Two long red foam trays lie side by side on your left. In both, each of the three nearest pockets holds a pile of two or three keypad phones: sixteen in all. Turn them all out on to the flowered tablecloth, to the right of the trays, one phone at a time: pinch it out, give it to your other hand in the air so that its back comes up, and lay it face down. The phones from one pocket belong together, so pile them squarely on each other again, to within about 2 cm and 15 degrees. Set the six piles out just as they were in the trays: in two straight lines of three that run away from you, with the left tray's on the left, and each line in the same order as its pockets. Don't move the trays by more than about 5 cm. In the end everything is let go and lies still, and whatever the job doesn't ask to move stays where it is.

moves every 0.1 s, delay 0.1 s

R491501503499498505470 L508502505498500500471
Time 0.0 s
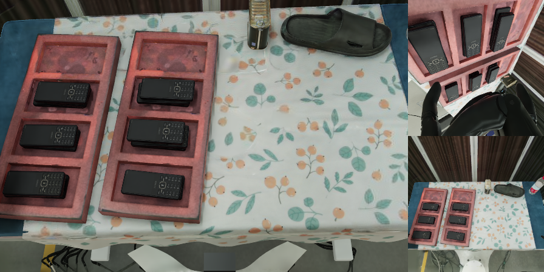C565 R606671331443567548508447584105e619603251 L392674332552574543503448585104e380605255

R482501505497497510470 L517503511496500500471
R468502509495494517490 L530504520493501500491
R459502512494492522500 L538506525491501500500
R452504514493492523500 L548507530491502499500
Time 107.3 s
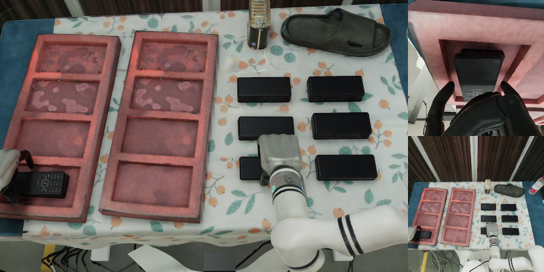C565 R522721333447585501502500600059e576644288 L395712324550587499501501600063e395630225

R500493500500500505509 L502503502500500500483
R501490501500500510505 L501502501500500500487
R504485502500500515500e528484499 L500501500500500500493
R505481502500500519500e535481496 L500501500500500500493
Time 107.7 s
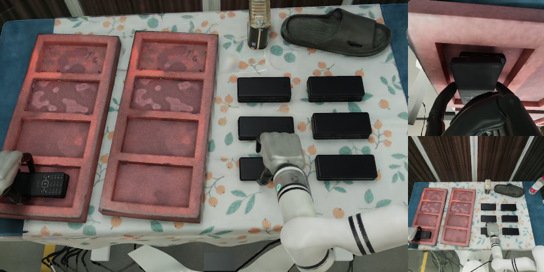C565 R521716333434575501502501600065e582641287 L395713324550587499501500600054e395631225

R506479504501500520500 L500496500500500500493
R507480504500500520500 L500490500
R506481504500500520500 L510478503500500495490
R506481506500500519500 L518470506500500490490
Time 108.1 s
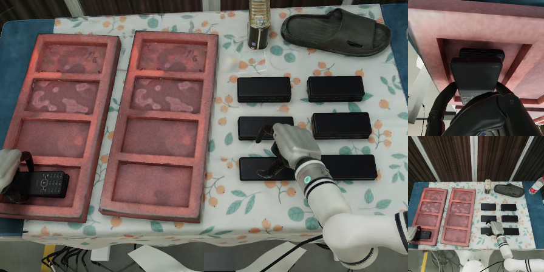C565 R521707335413550502502500600065e595634283 L396709325553585500500501600054e393628226

R506483507500500518500 L535470511500501483490
R507483509500500518500 L549473515500501478490
R506484509500500517500 L557477517500502477490
R505484509501500517500 L558479517500502477490
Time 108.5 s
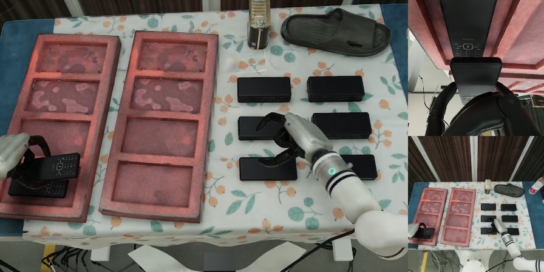C565 R521698339403522502502501600065e602630277 L414698330575567499500501600054e388622230

R503484510501500517500 L559483517500501477490
R503485510500500516500 L560484518501501476490
R501485511501500516500 L562485518501501475490
R499486512501500515500 L561487517500501476490
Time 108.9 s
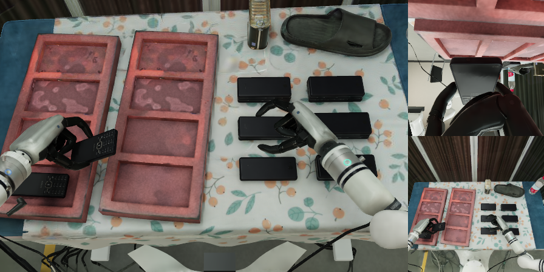C565 R521690343400494501501501600065e603631274 L437692337593538499501500600054e388627238

R496487511501500515500 L561488517500501476490
R493485512501500516500 L562489517500501475490
R489487511501500516500 L562489517500500475490
R487488510501500515500 L563490516500500475490e531536518
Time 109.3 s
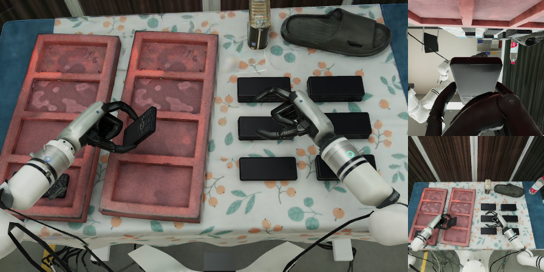C565 R518683348405469502502502600065e599635276 L462688344600504499501500600054e395638247

R484490508501499515500 L563490516500501475490
R482491508501500515500 L563492515502502478490
R479494506501500511500 L559491513501501476490
R477495505501500508500 L554492511500500475490
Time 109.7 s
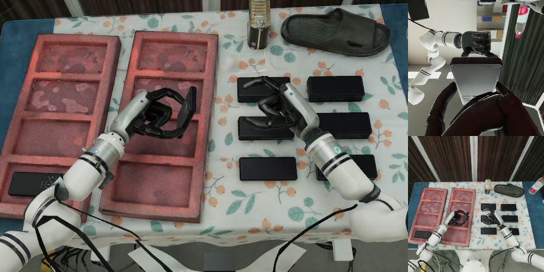C565 R511679351413450502501501600065e592641279 L486685350595470498502500600054e409650256

R479496503501500504500 L541494508500500480490
R481498502 L532495504501501485490
R486499502 L516497502501500492490
R489499500 L506498500
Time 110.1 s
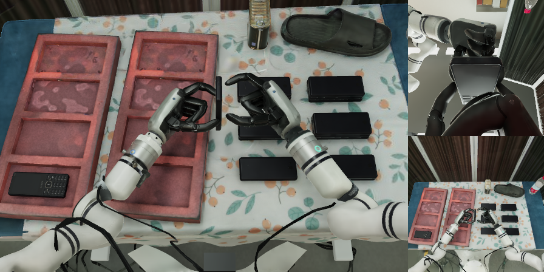C565 R503678352415448501501500600065e587644280 L499684352587451498502499600054e420655263

R494500500 L501498500
R498500500 L501498500
hold
hold
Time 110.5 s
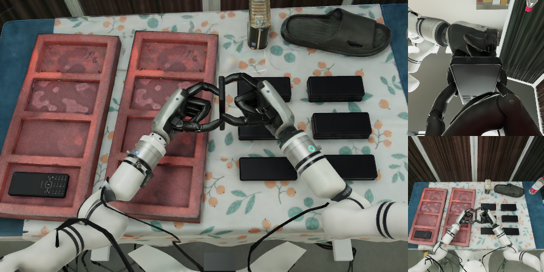C565 R502678352415447501501500600065e585644281 L499684353587450498501499600054e421655263

hold
hold
hold
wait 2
R501500500500500500469
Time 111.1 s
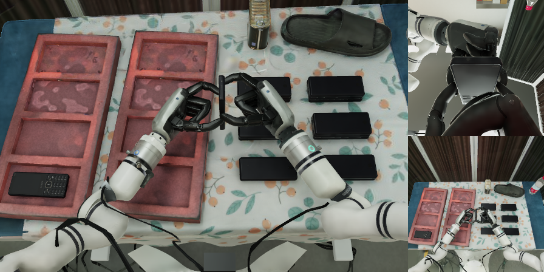C565 R502678352415447501501500600065e585644281 L499684353586450498501499600054e421655263

R501501500500500500469
R501501500500500500488
R501501500500500500492
R501501500500500500492 L499501500500500500528
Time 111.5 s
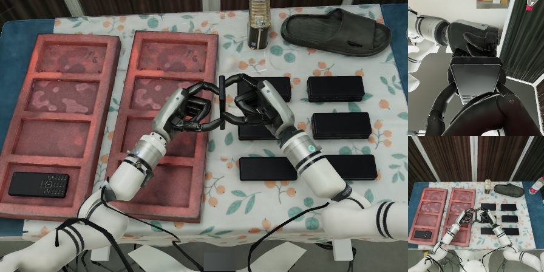C565 R502678352415447501501500600054e586644281 L499684352586450498501499600054e421655263

R501501500500500500492 L499501500500500500528
R507501499499500494490 L489501500500500505513e483493501
R512501498499500489490 L478503498500500510505e472488496
R521504495500500483490 L461505495499500516500
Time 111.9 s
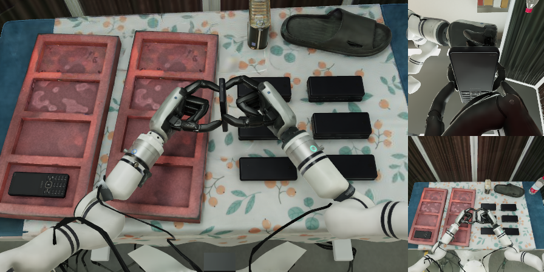C565 R504679351411455501501501600054e590641280 L495683352590456497502498600067e415652262

R525509491500500477490 L451509491499500523500
R524512487499500475490 L441510488500500524500
R520513485498500476490 L436511486500500524500
R515516484498500477490 L434513484500500525500
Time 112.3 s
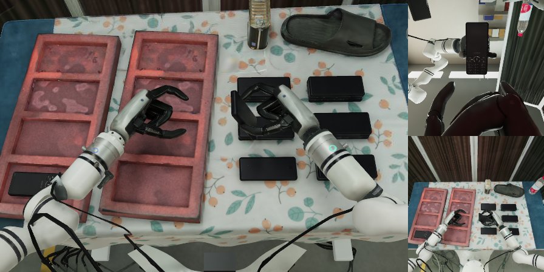C565 R514686347400493501501500600054e600633278 L474686348599487496504498600067e400643254

R512517484499500476490 L435513484500500525500
R510519484499501476490 L436515483500500525500
R507519485499501477490 L436515482501500524500
R505521486499500476490 L436515482501500524500
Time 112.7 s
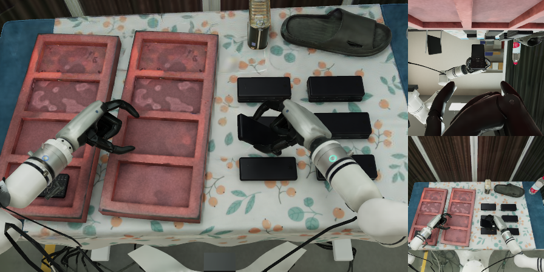C565 R520696340405531502502500600054e600629281 L448691341598522496505498600067e389630246

R503522487499500476490 L436515482500500525500
R500523488500500476490 L437516482500500524500
R499525488500500476490 L437517481500500524500
R497524490499500476490 L438520481500500524500e502493477
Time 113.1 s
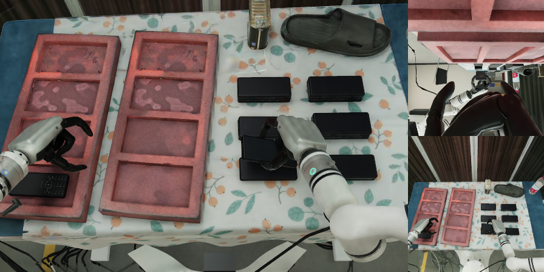C565 R523707335424565501502500600054e590633288 L424697334584554495507499600067e386622238

R497524493499500475490 L438521481501500524500e506500477
R495519497500500481490 L443524482501501526500
R495516498500500487490 L451524484501499524500
R498512499501501493490 L468523489501499518500
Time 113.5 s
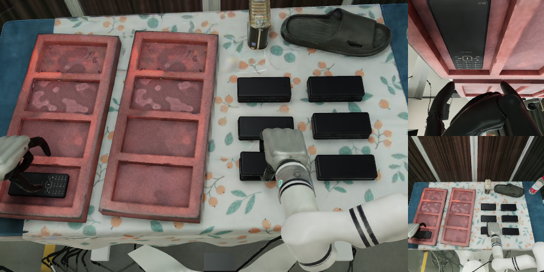C565 R523716333446584500501501600054e577639292 L401705327559580495509499600067e388623230

R498509500 L479522492500498513500
R499505500e495499503 L491513496500499506500
Re498497504 L497505498
L498501499
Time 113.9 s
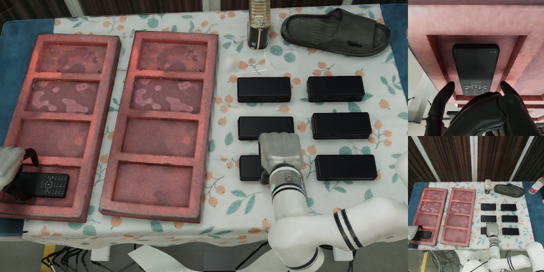C565 R522718333448585501502500600054e573641292 L396711325550586496507500600067e392628227

hold
hold
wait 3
R500500500500500500514 L499507499499500500492
R500500500500500500514 L499514499499499500492
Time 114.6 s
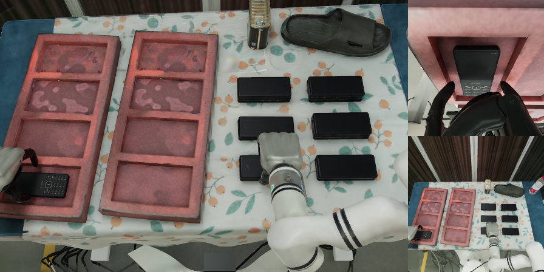C565 R522718333448585501502500600054e572641293 L396712325550586496507501600067e393629227

R500499500500500500521 L501512501500500500490
R500498500500500500516 L503507502501501500492
R500494500500499505509 L502503502501501500484
R500490500500499510505 L501502501500500500486
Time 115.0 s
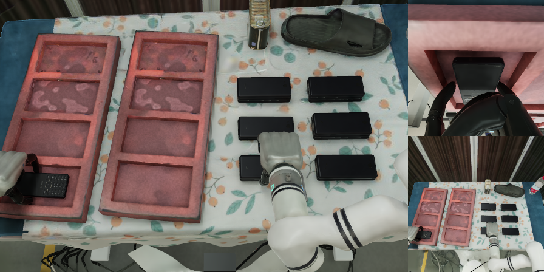C565 R522716333445583501502499600065e575639292 L396716325550586496507500600054e394631227

R503486500499500516500 L501501501500500500493
R503482501499500520500 L501501501500500500493
R506481503500500521500 L501495500500500501493
R506482503500500520500 L501490500
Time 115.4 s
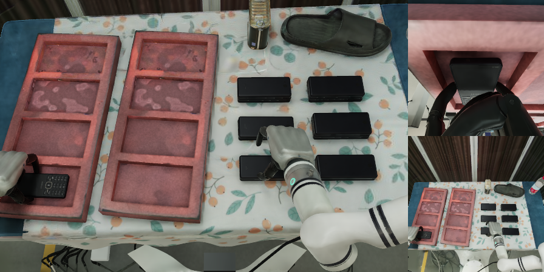C565 R521709335423564502502499600065e587634290 L396715325550586497506500600054e393630228

R506483503499500519500e530482487 L509479503499500495490
R505482505499500520500 L517471505499500490490
R505483506500499519500 L535468511500501484490
R506485507500499518500 L549471514499501479490
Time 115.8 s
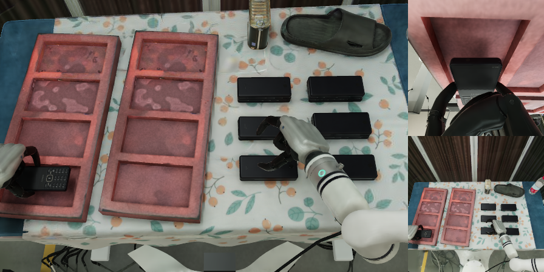C565 R521700337407537501502500600065e598628284 L403705327562578497505500600054e389624229

R505485508500500517500 L556475517499501477490
R504485509500500517500 L557479517500501477490
R502485510500500518500 L559482517500501477490
R502487511500500516500 L561483517499501476490
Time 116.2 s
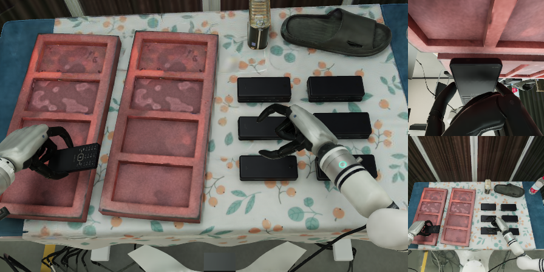C565 R521692341400508501501501600065e603627279 L426697334584553496505500600054e387623236

R500487511501501516500 L562483517500500476490
R496486511501501517500 L561485517500500476490
R494488511500500516500 L561487516499500475490
R492488512501500516500 L562487516499501476490
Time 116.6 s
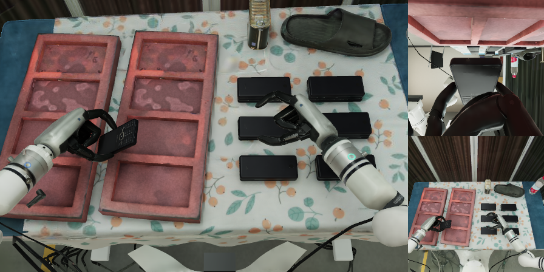C565 R520686345402482502501502600065e602630278 L450691341598521497504499600054e391632243

R488488511501500516500 L563488516500500476490
R486489510501500516500 L563488516500500475490e533537516
R483490509501500516500 L563489515499500475490
R481493508501500515500 L563490515501501478490
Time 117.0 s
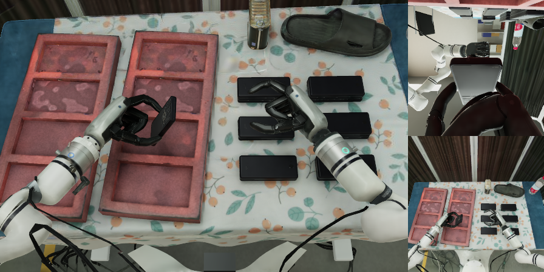C565 R515680350409459501501501600065e595636280 L474687347599487498502499600054e403645251

R479495506500500512500 L559489514500500475490
R478496505500500508500 L554491512500500475490
R479497503500500505500 L542493507500500480490
R482498502 L532494504500500485490
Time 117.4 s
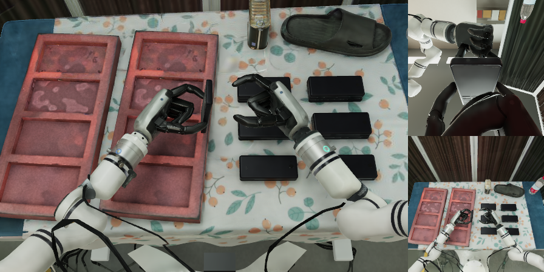C565 R506678352415447501501501600065e588642282 L495685352590456498502499600054e417654259

R486499501 L516496502500500492490
R489500501 L506497500500501497490
R494500500 L501498500
R498500500
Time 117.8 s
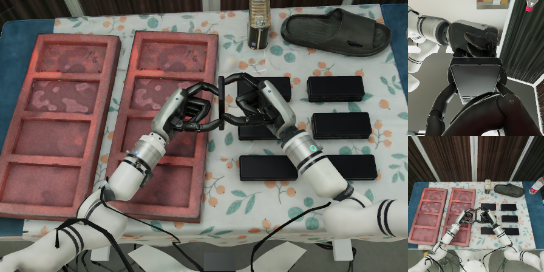C565 R502678352415447501501501600065e585643282 L499684353587450498502499600054e421655263

hold
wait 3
L501500500500500500504
hold
R500500500500500500469
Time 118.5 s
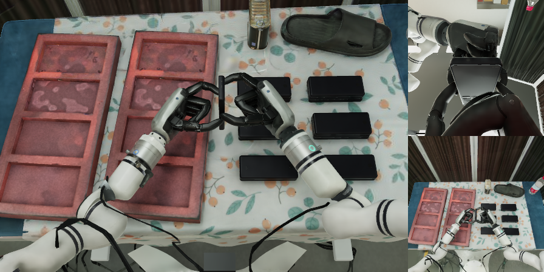C565 R502678352415447501501501600065e585643282 L499684353587450498502499600054e421655264

R499500500500500500469
R499500500500500500488
R499500500500500500492
R500500500500500500492 L500500500500500500528
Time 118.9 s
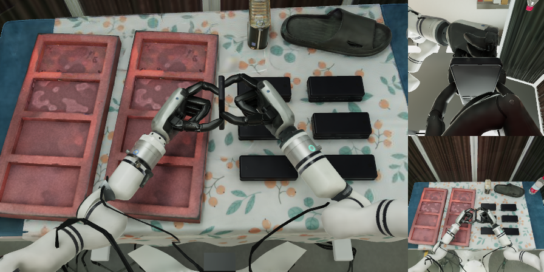C565 R502678352415447501501501600054e586643282 L499684353587450498502499600054e421655263

R500500499500500500492 L500500500500500500528
R508501498500500492490 L495500500500500502513
R516502497500500485490 L489500500500500504505e483493501
R527506493500500476490 L478500500500500508500e474489497
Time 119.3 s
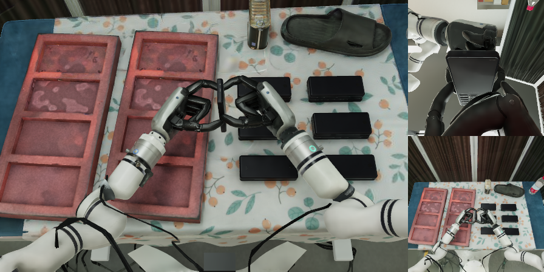C565 R504679351410457501501501600054e590639282 L497683352588452497502498600067e418654263

R531513486499500468490 L473499499499500510500
R528517481498501467490 L468497498499499511500
R522519479498501468490 L465496498499499511500
R516522478498500469490 L463495497500499511500
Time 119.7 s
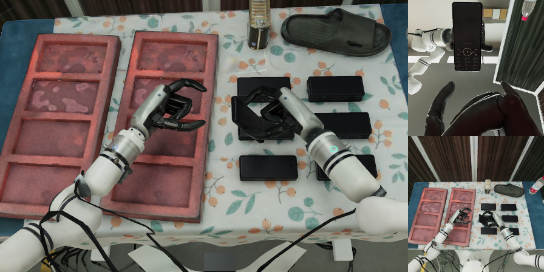C565 R516689344400508502502500600054e600629282 L486681352594465498502499600067e408648260

R513524480499500468490 L463495497500500511500
R509527482499500467490 L464494496500500511500
R505529483499500468490 L465493496500499511500
R501529486499500468490 L465493496500499511500
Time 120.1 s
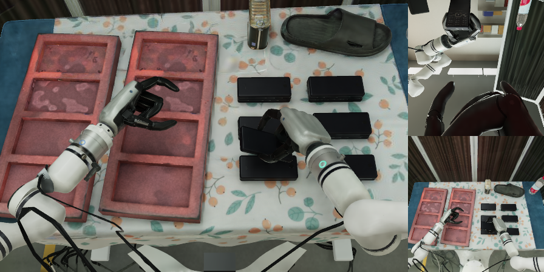C565 R522701337417556501501500600054e593628289 L473678350598479498502499600067e397640256

R499529489500500467490 L464493496500500511500
R496524493500500474490 L467493496500500511500
R495520496500501482490 L470494496500499512500
R498516499501501491490 L477495497500499509500
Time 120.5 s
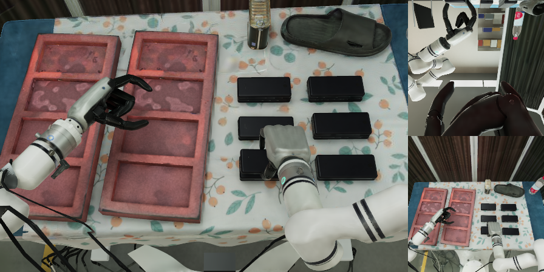C565 R523712333446584500502501600054e577636295 L461674349600494497502499600067e390631252

R498512500 L482497498500500507500
R501506501 L490499498499500504500
R501502501 L495500499
L498501499
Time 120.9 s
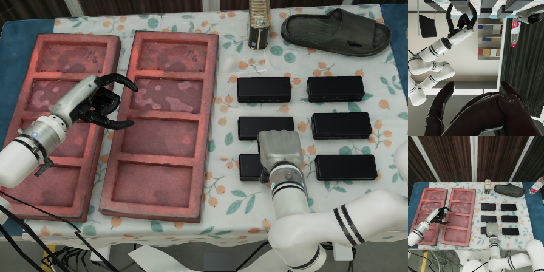C565 R522715333447585501502500600054e572639295 L457673348600500497503499600068e387627251

L497501500
L498501500
L498501500
hold
hold
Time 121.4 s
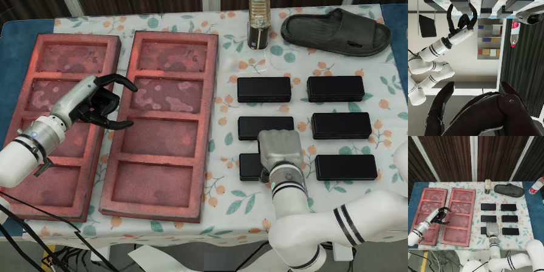C565 R522715333447585501502500600054e572639295 L457673348600500498502500600068e387627251

R500500500500500500514
R500500500500500500514
R500499500500500500521
R500498500500500500516
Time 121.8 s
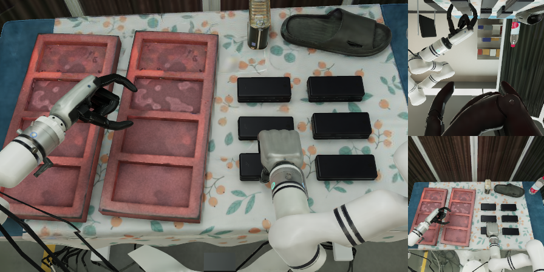C565 R522715333447585501502500600059e574638295 L456673348600500498502500600068e387627251

R502489500500500508509
R504480501500500516505
R515469503500500524500
R521461505500500530500
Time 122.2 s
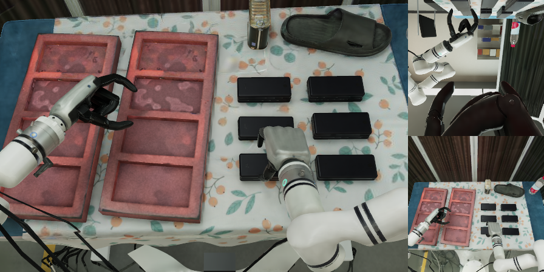C565 R522707334428569501502500600065e585632292 L456673348600500498502500600068e387627251

R532461506500500528500
R535465506500499526500
R534471505500499524500
R535476506500500521500
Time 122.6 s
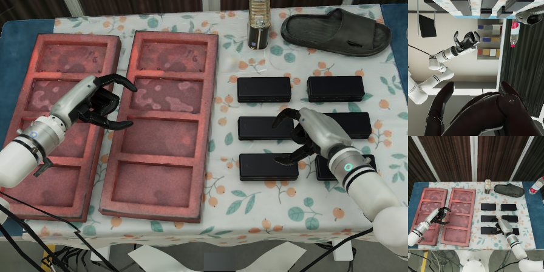C565 R531690336405530501501501600065e606617280 L456673348600500498502500600068e387627251

R528484505500500514500
R522490504501500508500
R511494503501500504500
R506500502
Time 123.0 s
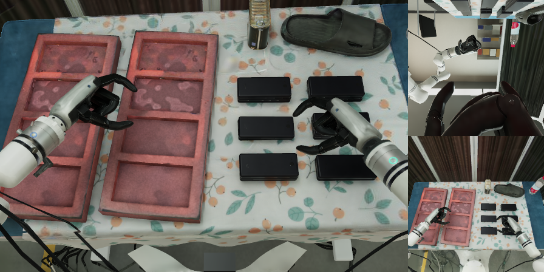C565 R539685338401514501501501600065e613612272 L456673348600500498502500600068e387627251

hold
hold
hold
hold
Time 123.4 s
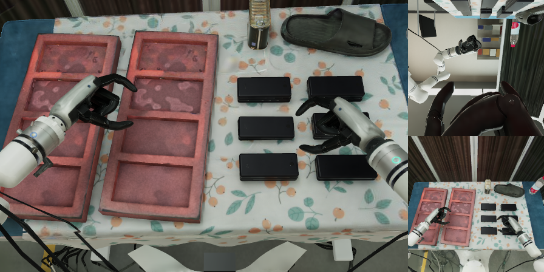C565 R540685338401514501501501600065e613612271 L456673348600500498502500600068e387627251

hold
hold
hold
hold
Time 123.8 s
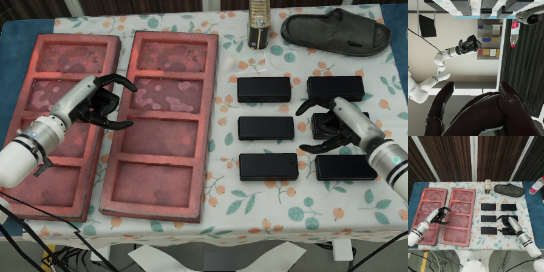C565 R540685338401514501501501600065e613612271 L456673348600500498502500600068e387627251

hold
hold
hold
hold
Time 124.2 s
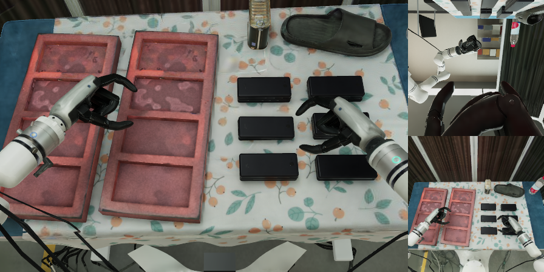C565 R540685338401514501501501600065e613612271 L456673348600500498502500600068e387627251

done
